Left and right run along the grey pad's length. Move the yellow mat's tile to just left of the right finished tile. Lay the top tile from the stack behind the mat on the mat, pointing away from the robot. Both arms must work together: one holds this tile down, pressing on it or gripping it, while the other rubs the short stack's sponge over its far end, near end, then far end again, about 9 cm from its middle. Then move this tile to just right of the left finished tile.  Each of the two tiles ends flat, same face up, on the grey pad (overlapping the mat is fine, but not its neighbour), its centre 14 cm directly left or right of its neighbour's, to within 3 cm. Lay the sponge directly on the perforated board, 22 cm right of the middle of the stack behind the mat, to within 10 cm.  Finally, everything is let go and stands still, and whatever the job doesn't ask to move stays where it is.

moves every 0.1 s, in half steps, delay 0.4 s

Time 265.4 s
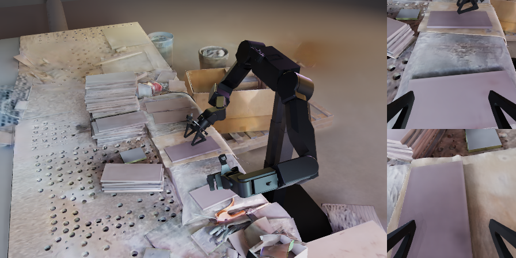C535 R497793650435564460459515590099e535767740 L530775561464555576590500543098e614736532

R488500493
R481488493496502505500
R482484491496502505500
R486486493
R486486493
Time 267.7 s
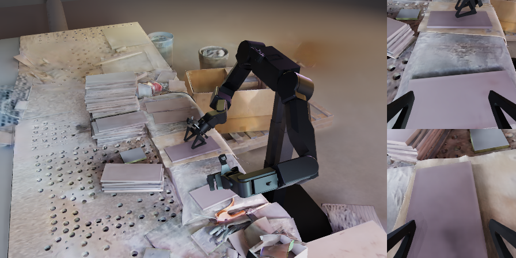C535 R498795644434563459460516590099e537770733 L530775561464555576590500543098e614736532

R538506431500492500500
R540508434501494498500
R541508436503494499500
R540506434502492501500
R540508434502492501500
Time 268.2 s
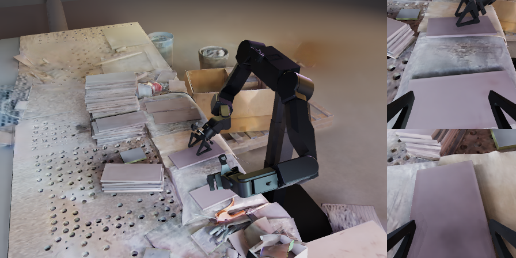C535 R503795630435563457457517589099e536773721 L530775561464555576590500543098e614736532

R539510442503492499500
R536512449503494499500
R527510461
R525510467503494499500
R522508474502494501500
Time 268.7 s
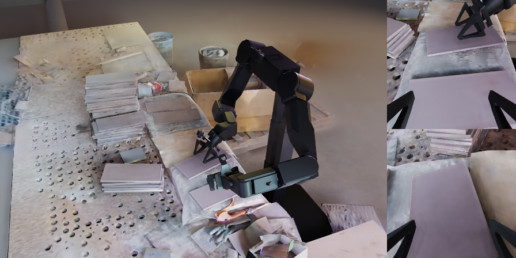C535 R512795613437563454454517587099e538775705 L530775561464555576590500543098e614736532

R518508479
R520510482
R520508482
R516508487
R516506487
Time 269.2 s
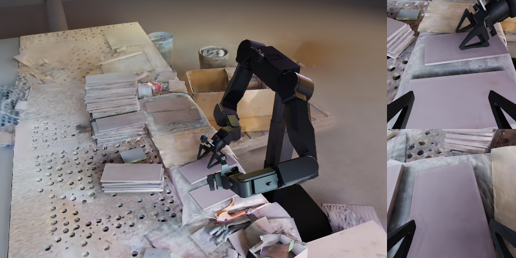C535 R516796606438563453452517586100e539775698 L530775561464555576590500543098e614736532

R518506485503494499500
R518504485
R512502490
R510504495
R510504495
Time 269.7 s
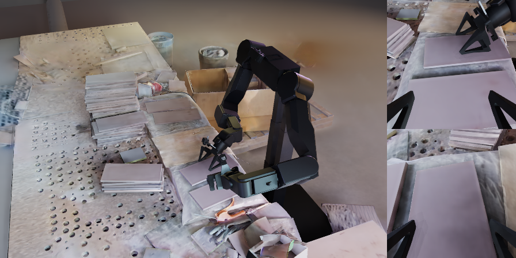C535 R517796603439564453452517586100e540776695 L530775561464555576590500543098e614736532

R510504495
R508504496
R508502496
R505502498
R504502500
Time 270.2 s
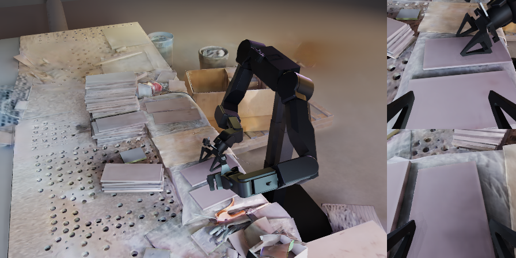C535 R518796603439564453451517585100e540775694 L530775561464555576590500543098e614736532

hold
hold
R499494502
R499488504
R491468512
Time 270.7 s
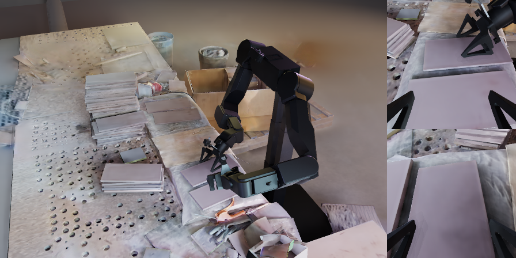C535 R519797602440564452450516585100e540775694 L530775561464555576590500543098e614736532

R484452520497498503500
R474438535494498504500
R466442558
R463450570
R468452563e476490564
R474460552e490496556
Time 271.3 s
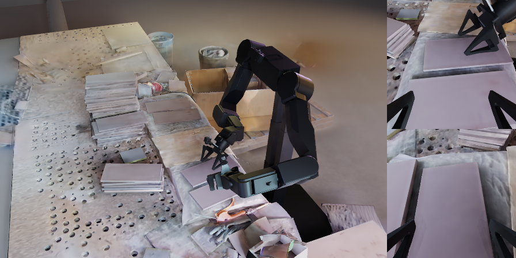C535 R519791604442565451449517584100e536773695 L530775561464555576590500543098e614736532

R478470547
R481478546
R480478542
R479478535
R481480529e503502531
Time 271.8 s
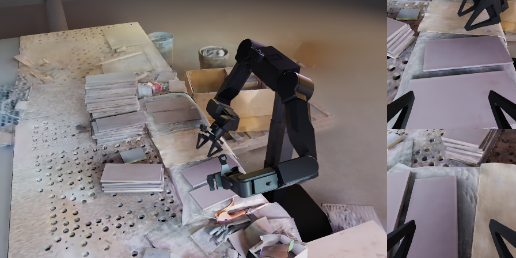C535 R515783614441564451447516583100e530770703 L530775561464555576590500543098e614736532

R480480525e507504528
R483484528
R491494529
R488492532
R487490529
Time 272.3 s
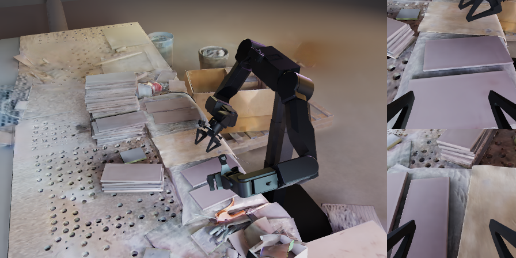C535 R512780619441564450447516583100e528769709 L530775561464555576590500543098e614736532

R490492522
R491492518
R492494516
R492494516
R492494516
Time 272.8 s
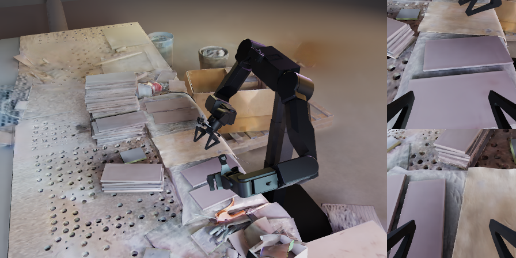C535 R511778622441564450447516583100e528769711 L530775561464555576590500543098e614736532

R492494516
R493498512
R497500507
hold
hold
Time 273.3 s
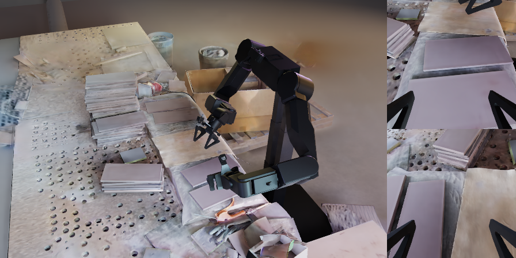C535 R511778623441564450448517584100e528769712 L530775561464555576590500543098e614736532

hold
hold
hold
hold
hold
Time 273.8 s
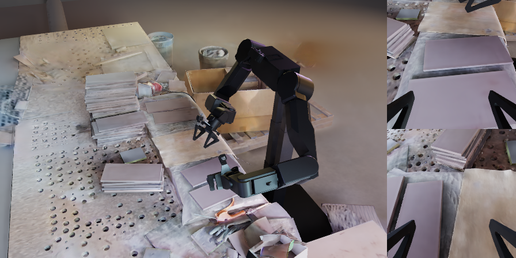C535 R510777624441564451448517584100e528769713 L530775561464555576590500543098e614736532

hold
hold
hold
hold
hold
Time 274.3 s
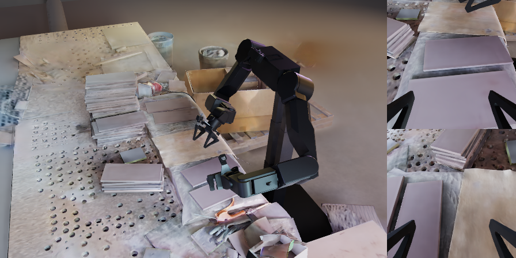C535 R510777624441564451448517584100e528769713 L530775561464555576590500543098e614736532

hold
hold
hold
hold
hold
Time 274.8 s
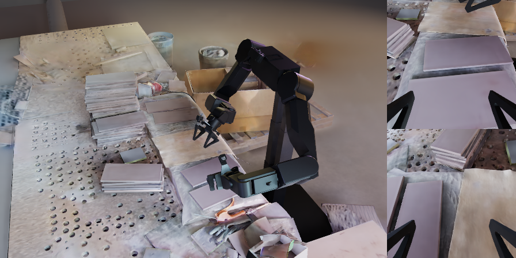C535 R510777624441564451448517584100e528769713 L530775561464555576590500543098e614736532

done
